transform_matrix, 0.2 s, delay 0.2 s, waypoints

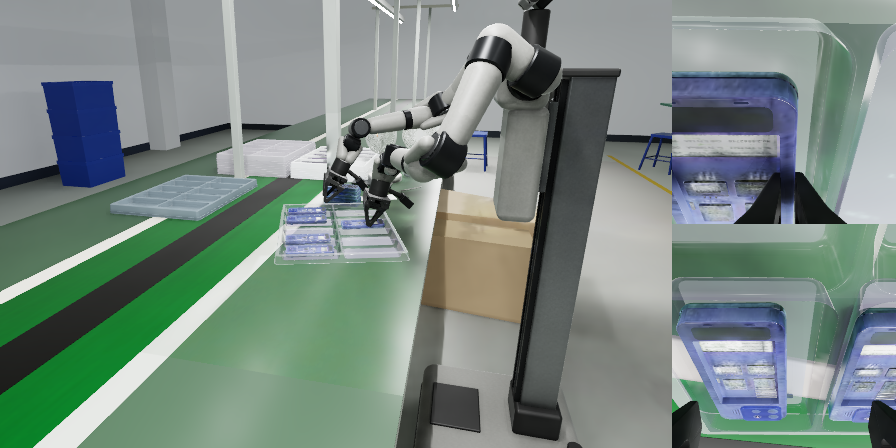R 555 -152 68, 42 14 -89, -33 94 0, 68. L 380 -16 36, 23 8 -97, -34 94 0, 5. Camera 130 1278 477, 25 -91 -32, -96 -26 0
right matrix: -0.843 -0.331 0.423 0.555 -0.298 0.944 0.145 -0.152 -0.447 -0.004 -0.894 0.068; gripper: 0.068
left matrix: -0.912 -0.336 0.234 0.380 -0.326 0.942 0.083 -0.016 -0.248 -0.001 -0.969 0.036; gripper: 0.005

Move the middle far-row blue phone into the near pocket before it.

right matrix: -0.840 -0.329 0.431 0.562 -0.293 0.944 0.148 -0.145 -0.456 -0.002 -0.890 0.060; gripper: 0.069
left matrix: -0.912 -0.326 0.247 0.380 -0.317 0.945 0.076 -0.020 -0.259 -0.009 -0.966 0.027; gripper: 0.000
